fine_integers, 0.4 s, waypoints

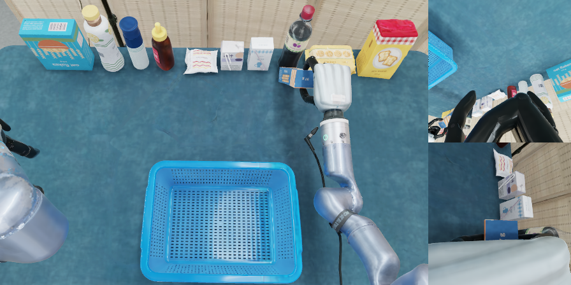R 649 -213 179, 56 48 -68, 78 -2 62, 40, tips -12 92 119, -27 126 141, -29 79 90, -40 82 72, -55 80 61. L 411 349 304, 39 -27 -88, 58 82 1, 70, tips 18 84 129, 34 142 140, 32 78 86, 43 81 68, 57 78 58. Camera 214 4 832, 37 0 -93, 4 -100 2
64915,-21313,17901,18030,21040,11965,3983,-1228,9243,11870,-2677,12639,14140,-2943,7902,9045,-4022,8173,7203,-5473,7972,6061,41099,34889,30434,8128,25366,-1911,6978,1786,8390,12854,3405,14159,13975,3209,7811,8615,4260,8068,6783,5737,7797,5769

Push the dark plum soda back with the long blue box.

60739,-21856,21024,16688,21254,12942,0,-1255,9191,11956,-2677,12639,14140,-2943,7902,9044,-4022,8173,7203,-5473,7972,6061,41100,34905,30432,8115,25365,-1909,7551,1768,8443,12803,3411,14089,13979,3208,7811,8612,4260,8068,6782,5737,7797,5769
